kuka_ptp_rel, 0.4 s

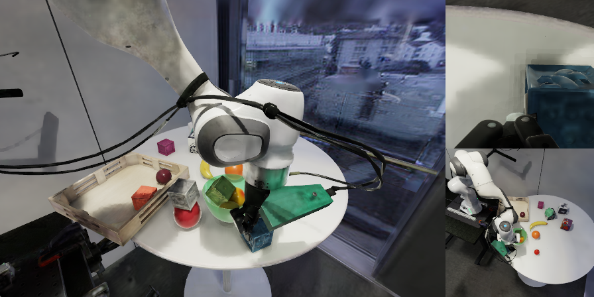R joints -15 28 -11 -119 11 145 -102, 526 -254 34, -1 1 -100, -94 34 1, 45. Camera 260 -417 429, 60 64 -48, 72 -69 -1

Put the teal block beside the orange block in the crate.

PTP_REL {A1 -0.03, A2 0.02, A3 0.07, A4 0.02, A5 -0.04, A6 0.03, A7 0.06}
GRIP(5.0)
